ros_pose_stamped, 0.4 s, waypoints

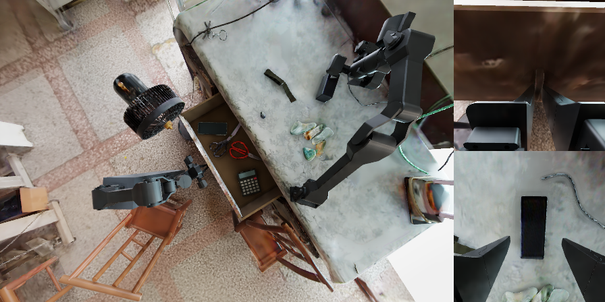R 478 -548 357, 21 -8 -97, -36 -93 0, 69. L 118 27 90, 43 -72 -54, -85 -52 1, 7. Camera 133 -78 937, 8 -1 -100, 1 -100 1
right_pose: {position: {x: 0.4782, y: -0.5482, z: 0.3569}, orientation: {x: 0.977, y: -0.182, z: 0.112, w: 0.020}}
right_gripper: {position: 0.0690}
left_pose: {position: {x: 0.1183, y: 0.0265, z: 0.0896}, orientation: {x: 0.768, y: -0.426, z: 0.414, w: 0.239}}
left_gripper: {position: 0.0065}

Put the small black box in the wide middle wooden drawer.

right_pose: {position: {x: 0.4880, y: -0.5493, z: 0.2773}, orientation: {x: 0.981, y: -0.177, z: 0.081, w: 0.016}}
right_gripper: {position: 0.0698}
left_pose: {position: {x: 0.1185, y: 0.0283, z: 0.0877}, orientation: {x: 0.770, y: -0.429, z: 0.410, w: 0.236}}
left_gripper: {position: 0.0000}
